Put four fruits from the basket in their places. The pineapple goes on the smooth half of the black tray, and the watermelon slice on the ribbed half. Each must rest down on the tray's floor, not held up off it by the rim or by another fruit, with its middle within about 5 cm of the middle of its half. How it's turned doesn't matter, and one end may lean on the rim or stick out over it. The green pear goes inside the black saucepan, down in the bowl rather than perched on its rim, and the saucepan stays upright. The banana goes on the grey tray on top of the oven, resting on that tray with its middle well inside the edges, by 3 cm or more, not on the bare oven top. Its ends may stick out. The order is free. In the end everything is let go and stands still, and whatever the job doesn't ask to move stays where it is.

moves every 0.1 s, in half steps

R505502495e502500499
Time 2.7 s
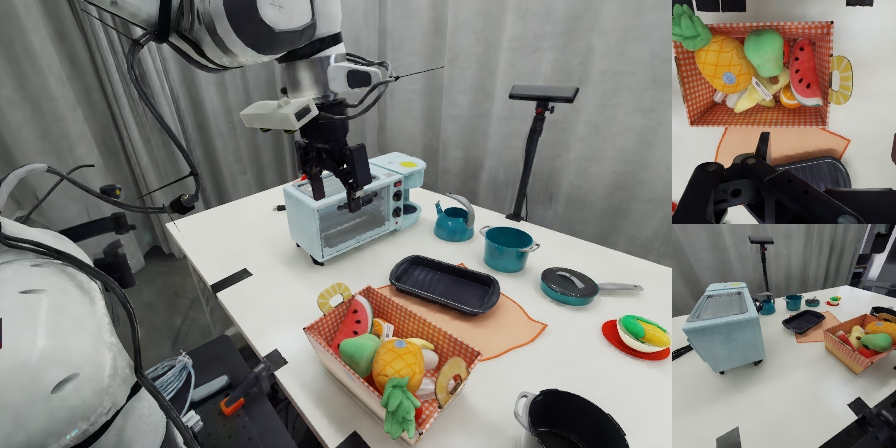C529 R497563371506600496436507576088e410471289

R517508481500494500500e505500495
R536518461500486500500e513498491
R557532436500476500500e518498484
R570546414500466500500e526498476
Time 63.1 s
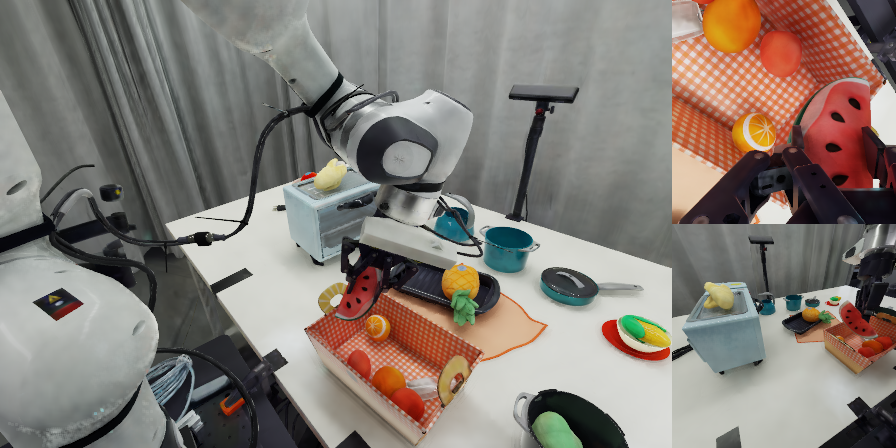C529 R504602366463593498407463507045e448470314

R519442540513456479490
R522460546514450477490
R529470550516448477490
R543476562519446474490
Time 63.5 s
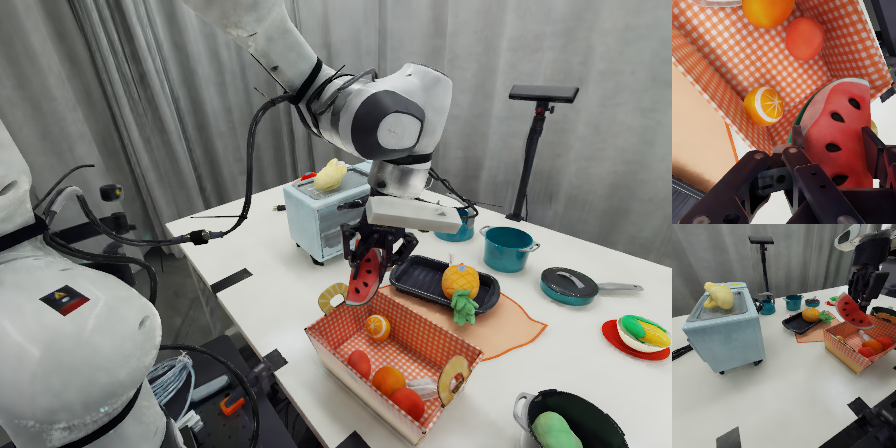C529 R507598371473596494405472485045e446469312

R551480570521446474490
R559486578519444474490
R568492586517444473490
R553496568513458480490
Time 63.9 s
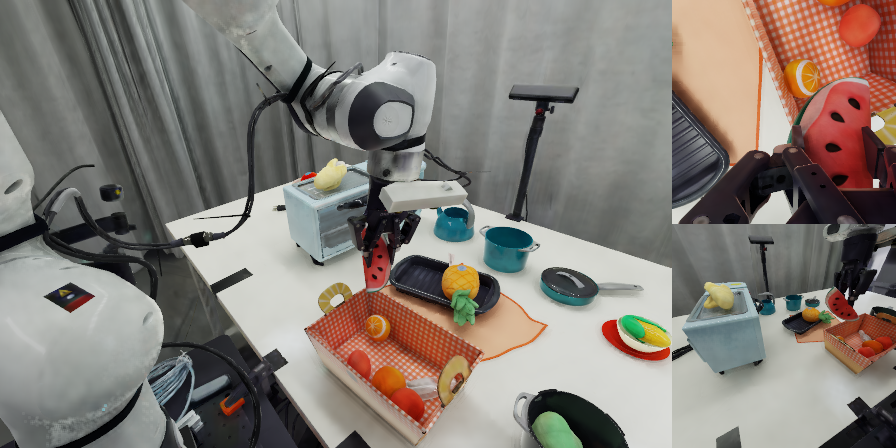C529 R514596379485599495410485460045e446470314

R556502573512462482490
R562506577512460482490
R562504575512464482490
R563506581513458480490
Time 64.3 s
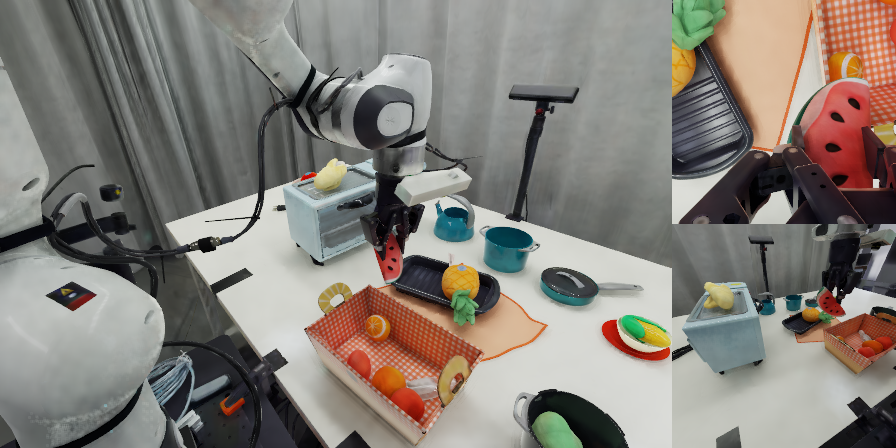C529 R521597387494600497417493445045e448471321

R562508585513454479490
R565508588514448475490
R565508590514446475490
R567506588514444475490
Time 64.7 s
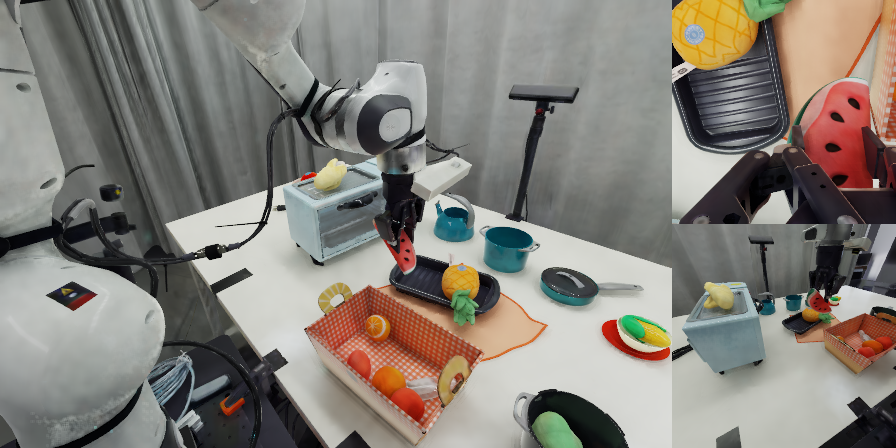C529 R529599398505600501431504428045e450474328

R567506588514444475490
R569508589515444473490
R571512589516446475490
R568516586516446475490
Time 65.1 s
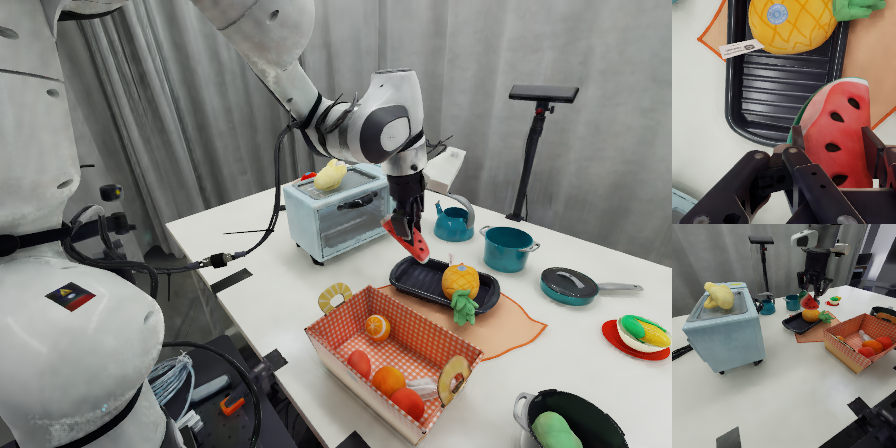C529 R537602408516598508454515413045e453477334

R567520582516446475490
R562524575516446475490
R557528569516448475490
R552538564515456479490
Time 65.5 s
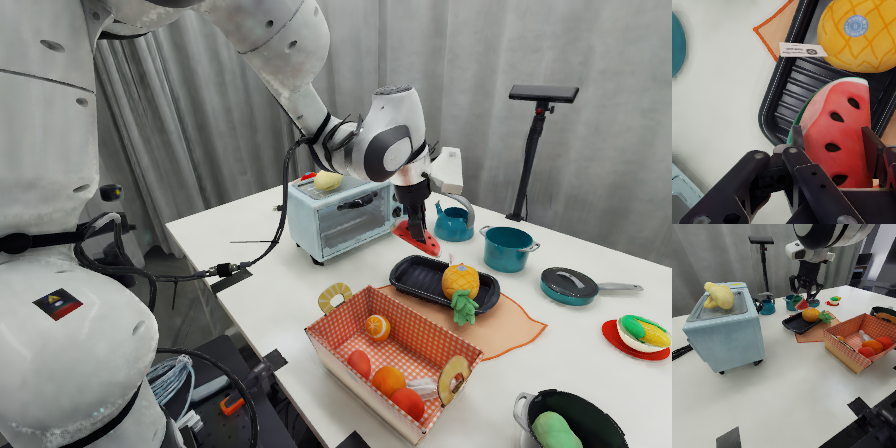C529 R544607417523596518480523405045e458482340

R548542557514464485490
R542540549513474489490
R536536539511484490490
R529530532510490494490
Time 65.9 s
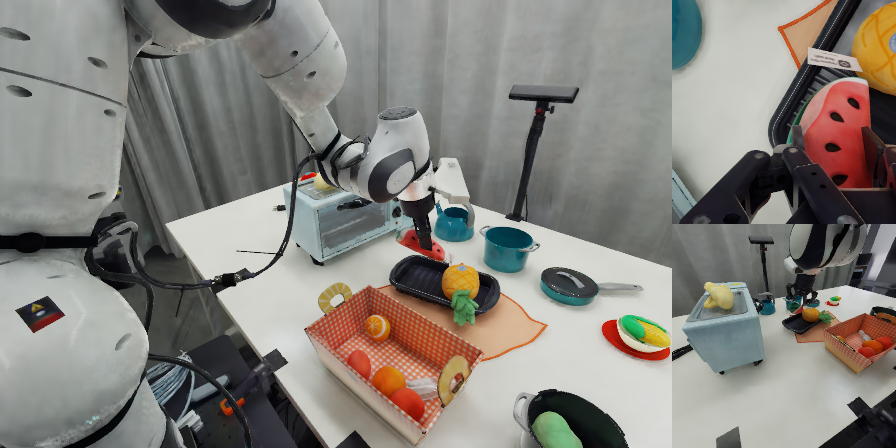C529 R548615422525594522492525404045e463487344

R522522528509494496490
R519516525509496496490
R518508521509496496490
R516506520509498496490
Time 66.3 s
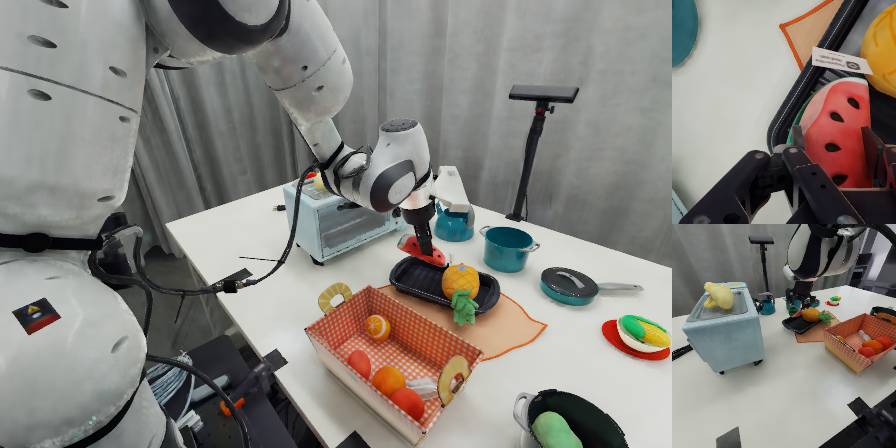C529 R549620423525594523493525403045e466491347

R516506518509498496490
R516506518509498498490
R516504518509498498490
R517498516509498498490
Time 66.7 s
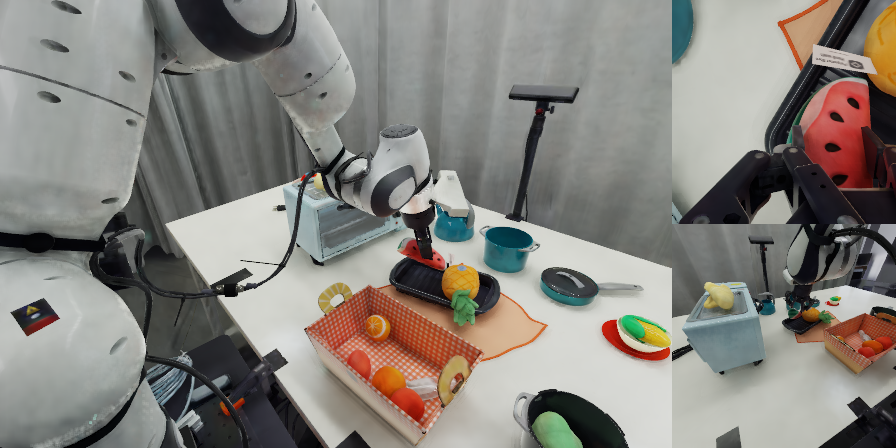C529 R549623423525594522494525403045e467492348

R515492516511498497490
R515488516511498497490
R513486513509498496490
R511486513509498498490
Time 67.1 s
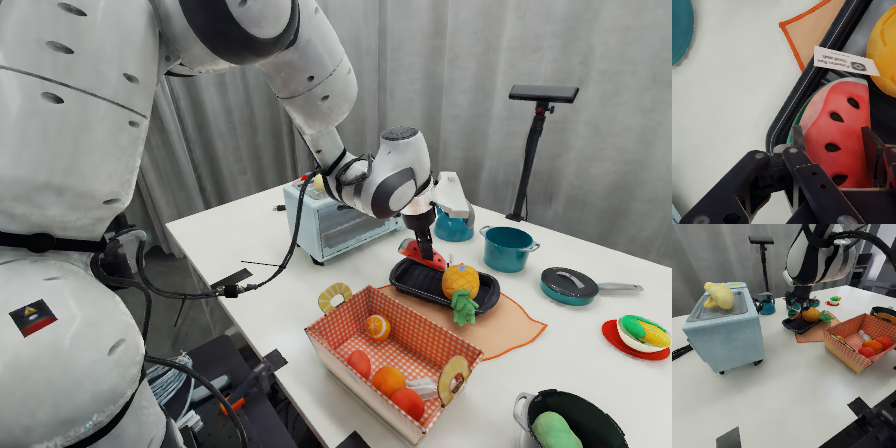C529 R550623424526594523494526404045e467493348

R511486513509498498490
R510488511507498498490
R507492506
R503496503
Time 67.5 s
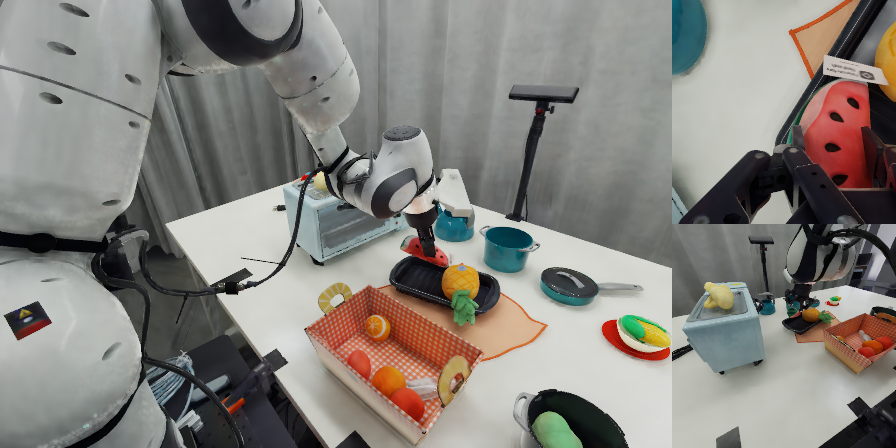C529 R551622425527593527494529404045e468493347

hold
hold
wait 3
R499516498
R499528498500504500490
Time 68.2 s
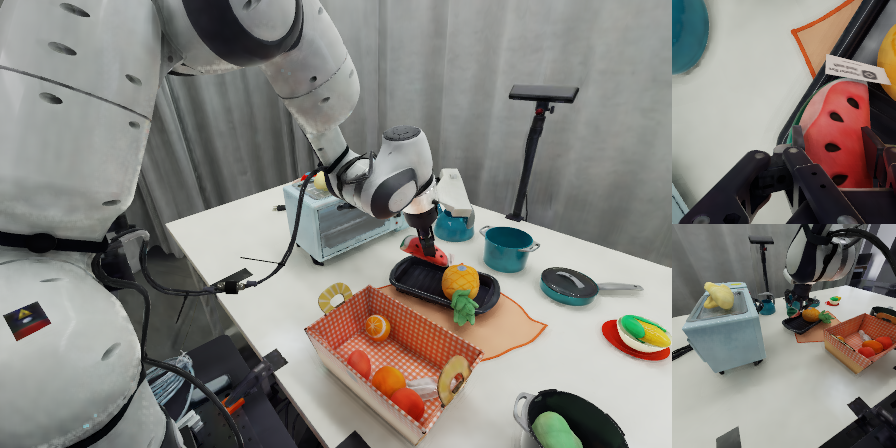C529 R551622425527593527495529405045e469493348

R499538498
R499542498
R500536500500506500490
R501528502
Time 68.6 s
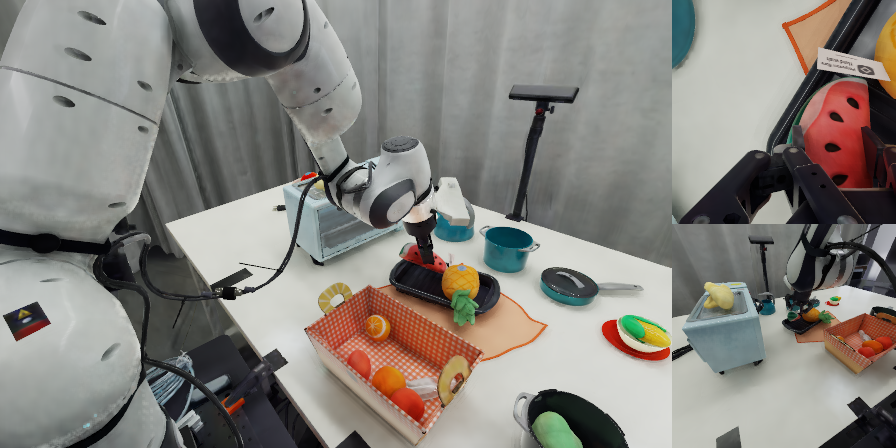C529 R551627425527593526494529404045e470495349

R503522505
R503520505
R501522504
R501518504
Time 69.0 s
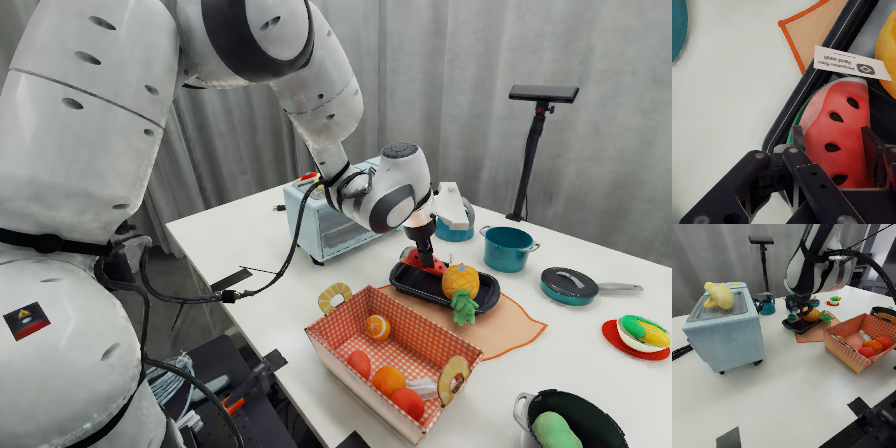C529 R551630425527593526494528404045e471497350

R501514504
R503510505
R503508505502504500539
R501506504501504502539
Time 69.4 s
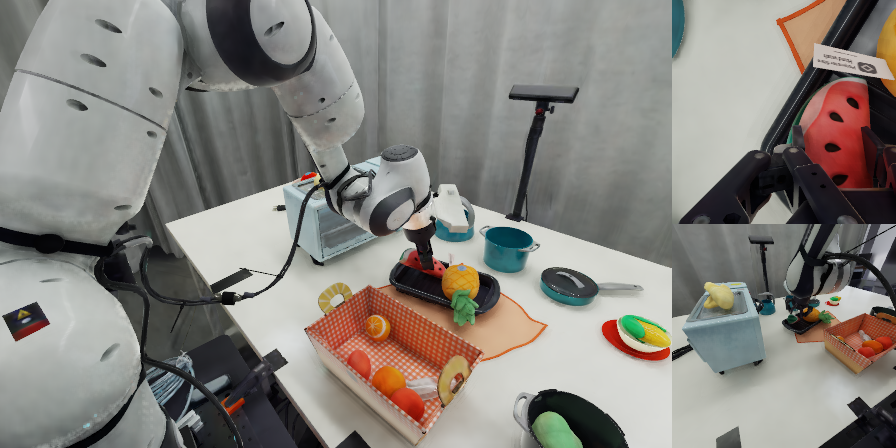C529 R551631425527593526494529404048e471498351

R501506502501504502539
R501504502502504500531
R500504502500504500521
R500504502500502500512
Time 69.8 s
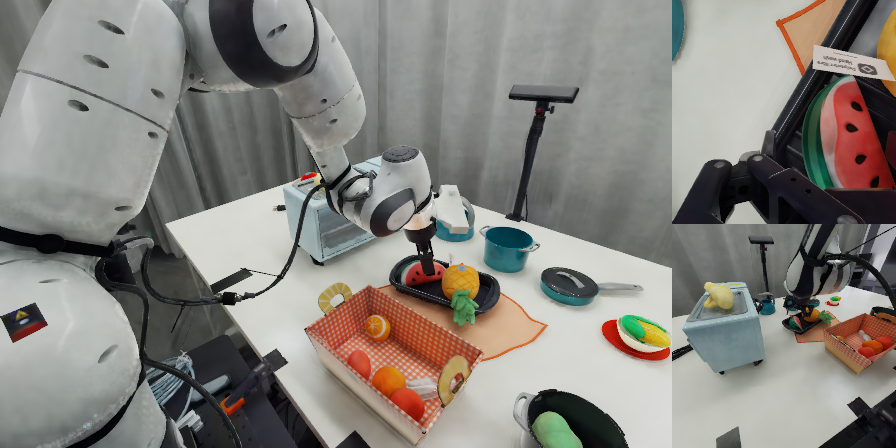C529 R551631425527593526493529405083e472498351

hold
hold
hold
hold
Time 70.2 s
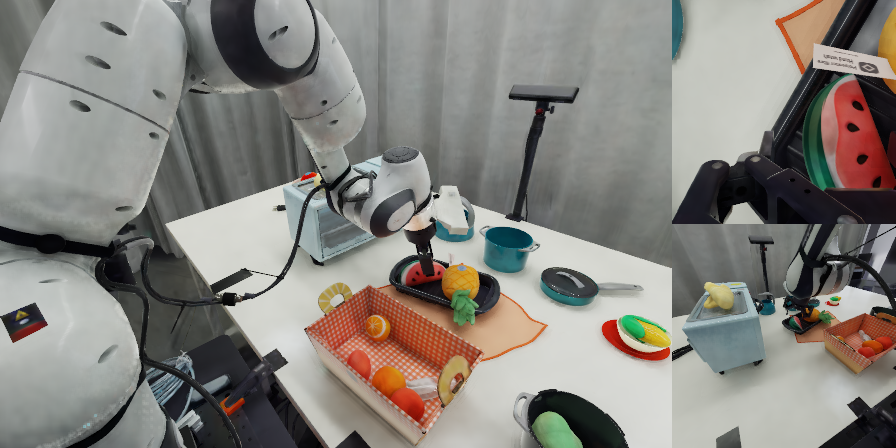C529 R551632425527593526492529405084e472498351

R490468491
R481436483
R480396479
R476362474
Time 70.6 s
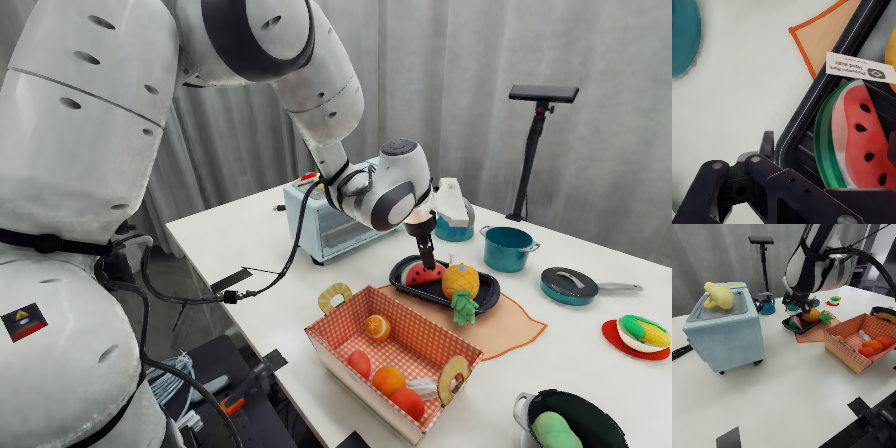C529 R552625427529592528493531405084e470495349

R473354469
R469358466495502505500
R468402463494502507500
R469446466494500507500
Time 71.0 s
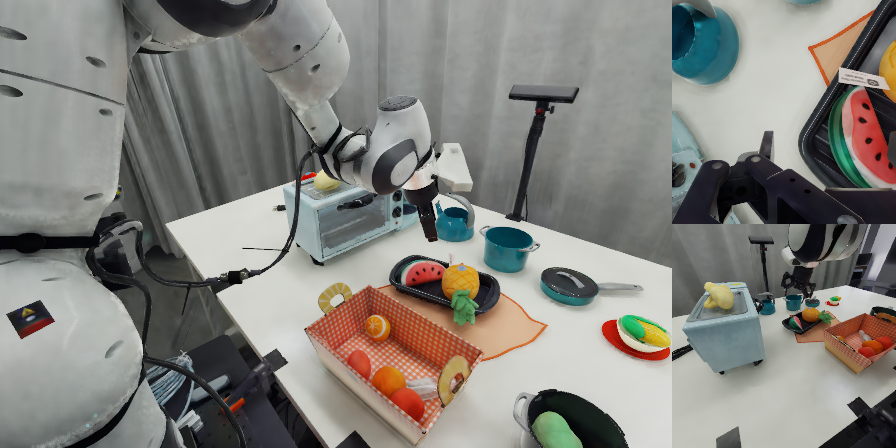C529 R552606427529591529493532406084e464486342

R471482466494500507500
R476500470493500504500
R480502473493500504500
R481498477495500505500
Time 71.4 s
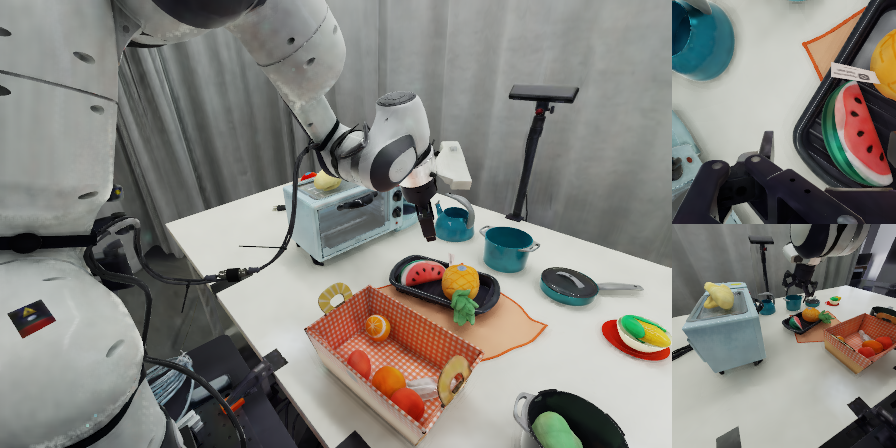C529 R550606425528592527493530405084e462484340

R484494482
R487490487
R492490492
R495494497
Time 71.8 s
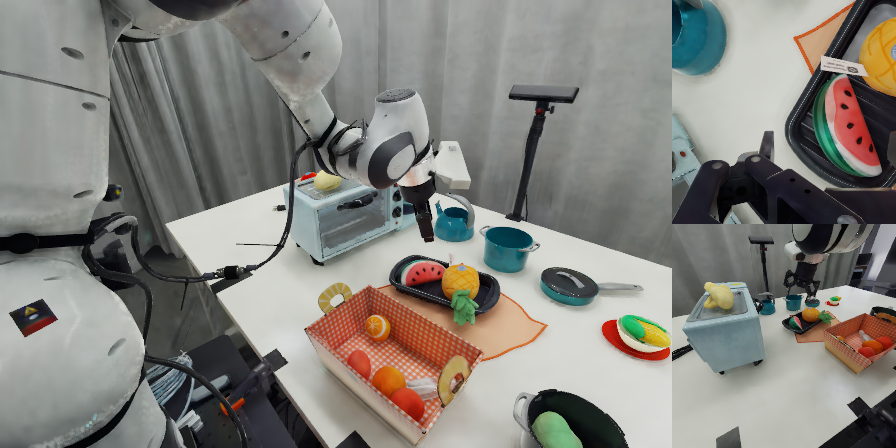C529 R548605423527593526492529405084e461483339

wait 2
R503504503
R503504503
R505502503
R505502503
R505502503
R505502503
R505502503
R505502503
R503502503
R503502503
R503502503
R503502503
R503502503
R503502503
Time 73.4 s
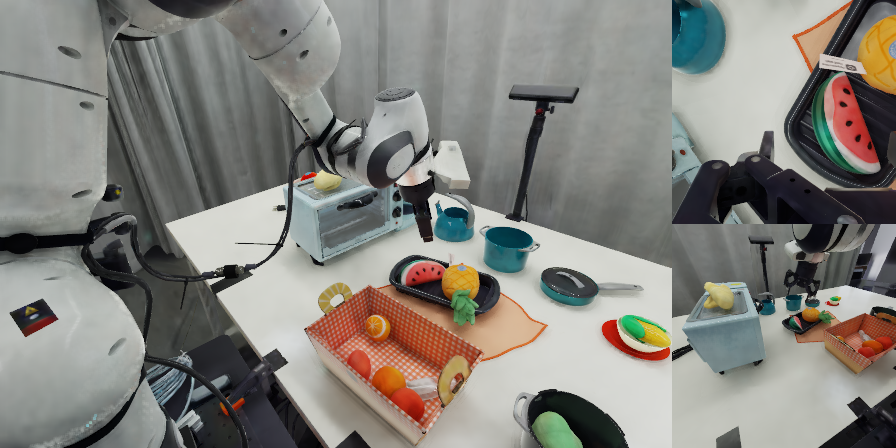C529 R548605422527593526492529405084e461483339

R503502503
hold
hold
hold
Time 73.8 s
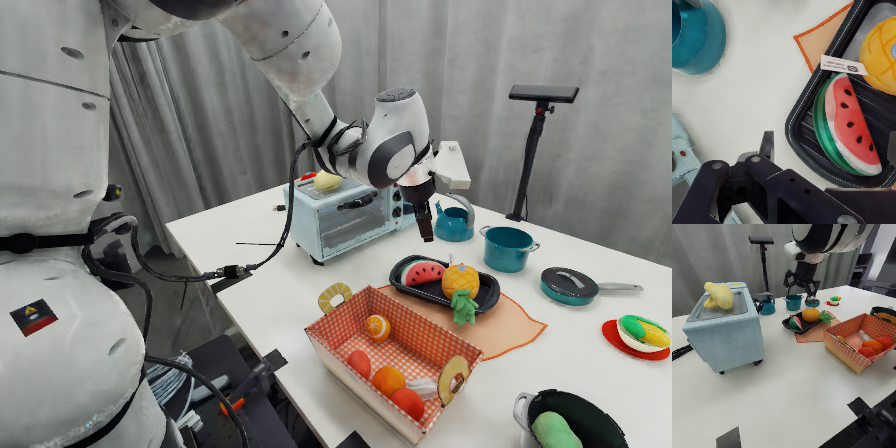C529 R548605423527593526492529405084e461483339

done
